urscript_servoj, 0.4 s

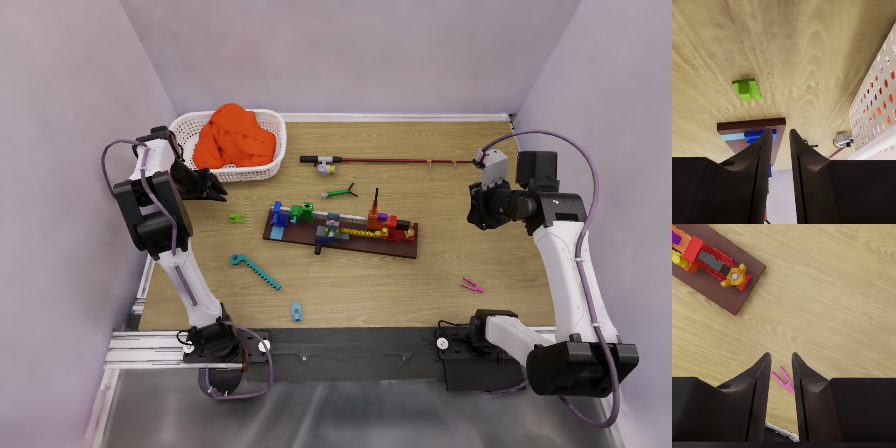R joints -3 60 63 -57 -18 -23, 248 -278 211, 58 28 -77, 43 -90 -1, 18. L joints 19 120 96 -64 17 -67, 398 359 73, 11 -27 -96, 99 -5 13, 16. Camera -183 49 938, 49 -1 -87, -1 -100 1
servoj([-0.0596, 1.0451, 1.1028, -0.9897, -0.3115, -0.3952]) # right
rq_move(202) # right
servoj([0.3385, 2.1030, 1.6770, -1.1209, 0.3018, -1.1773]) # left
rq_move(207) # left

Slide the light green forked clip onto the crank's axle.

servoj([0.3451, 2.1119, 1.6356, -1.2010, 0.2604, -1.2008]) # left
rq_move(205) # left
